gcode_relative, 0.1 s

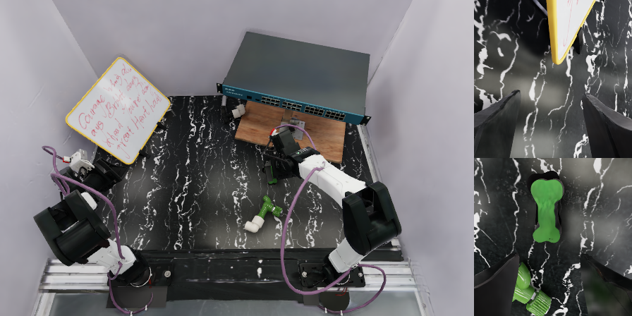R 327 -142 73, 42 15 -89, 22 -97 -6, 64. L 339 438 62, 89 -14 -44, 17 -79 58, 63. Camera -119 4 953, 50 0 -86, 0 -100 1

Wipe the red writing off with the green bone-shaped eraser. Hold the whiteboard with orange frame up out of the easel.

T1 G91 G1 X1.8 Y3.2 Z-1.9 A-0.5 B0.5 C0.3 S63.1
T2 G91 G1 X2.8 Y2.5 Z-1.5 A-0.4 B-0.1 C-0.3 S63.3
